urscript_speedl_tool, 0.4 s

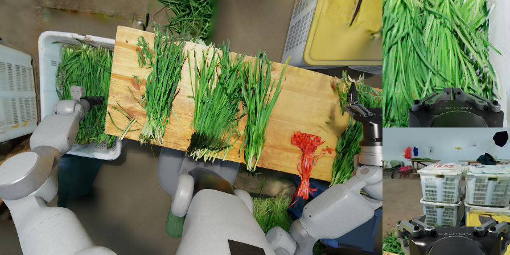R 527 517 44, 0 26 97, 100 -2 0, 101. L -515 962 -1, -2 98 19, 99 4 -12, 5. Camera 723, -1 98 -18, 100 1 0

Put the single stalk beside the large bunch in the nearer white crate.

speedl(in_tool([0.000, 0.000, 0.000, 0.00, 0.00, 0.00]), a=5) # right
rq_move(0) # right
speedl(in_tool([0.003, 0.000, -0.004, 0.02, 0.00, 0.00]), a=5) # left
rq_move(214) # left
